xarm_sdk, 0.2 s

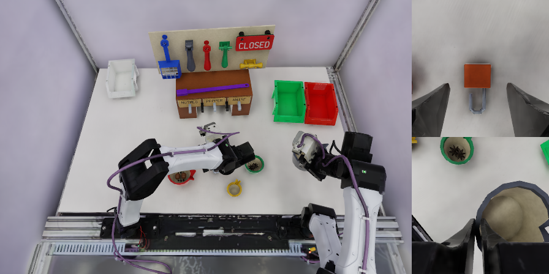R 161 -262 197, 52 50 -69, 81 -55 22, 8. L 247 15 58, 65 27 -71, 39 -92 1, 68. Camera -166 14 957, 49 3 -87, 1 -100 -3
right.set_servo_cartesian([161.1, -261.7, 196.5, 162.5, -43.8, 68.3])
right.set_gripper_position(83)
left.set_servo_cartesian([246.6, 15.3, 57.8, 179.1, -44.9, 23.9])
left.set_gripper_position(687)

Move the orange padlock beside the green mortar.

right.set_servo_cartesian([161.2, -261.7, 196.7, 162.5, -43.8, 68.2])
right.set_gripper_position(0)
left.set_servo_cartesian([251.7, 17.8, 45.2, 179.0, -44.9, 23.4])
left.set_gripper_position(681)
